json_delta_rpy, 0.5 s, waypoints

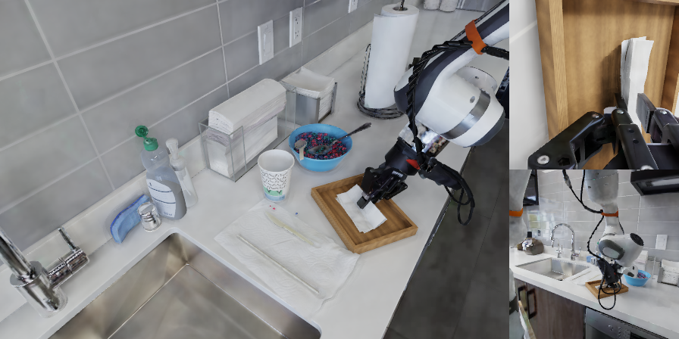R 503 33 31, 12 55 -83, 19 80 56, 18. Camera 170 508 604, 67 -37 -65, -52 -85 -5

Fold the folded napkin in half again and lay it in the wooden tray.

{"arm": {"position": {"x": -9.8, "y": -40.2, "z": 56.3}, "rotation": {"roll": 0.2, "pitch": 0.0, "yaw": 0.5}, "grip": 0.74}}
